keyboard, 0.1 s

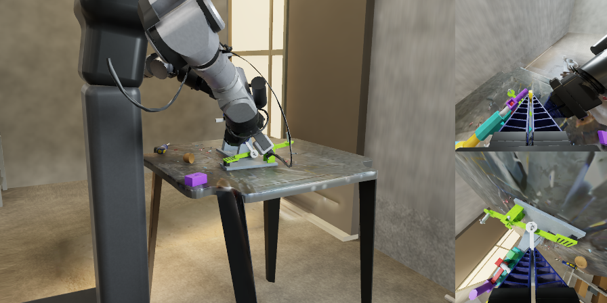R 53 240 1213, 16 58 80, -78 57 -26, 7. L 59 122 1228, 86 37 -34, -41 13 -90, 7. Camera 325, 0 22 98, 100 0 0

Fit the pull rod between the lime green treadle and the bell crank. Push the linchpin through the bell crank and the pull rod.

R> d2 r2 w1 k1 j2 x7 L> x7
